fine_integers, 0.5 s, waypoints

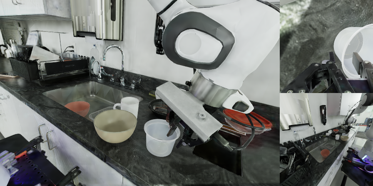R 363 -386 224, 11 29 -95, 34 89 31, 34. Camera 16 -461 490, 80 48 -36, 54 -84 8
36267,-38619,22431,5585,30003,4745,3443

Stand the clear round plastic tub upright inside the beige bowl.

36263,-38767,22625,5600,29996,4760,3374
